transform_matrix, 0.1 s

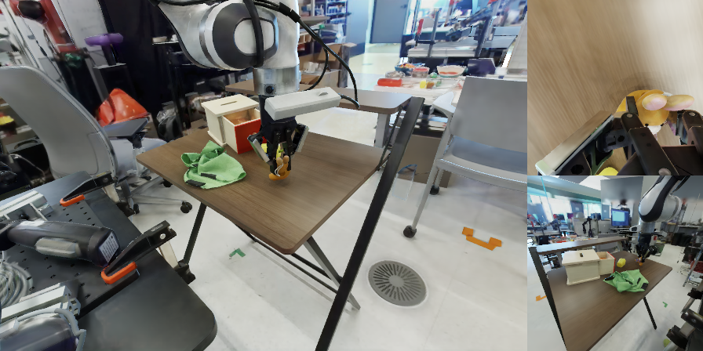R 649 -86 43, -3 -1 -100, -96 29 2, 32. Camera 287 -451 335, 55 65 -52, 72 -68 -9
matrix: -0.292 -0.956 -0.029 0.649 -0.956 0.293 -0.013 -0.086 0.021 0.024 -1.000 0.043; gripper: 0.032

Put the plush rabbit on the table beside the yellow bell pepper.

matrix: -0.276 -0.961 -0.005 0.662 -0.961 0.276 0.003 -0.088 -0.002 0.006 -1.000 0.036; gripper: 0.000
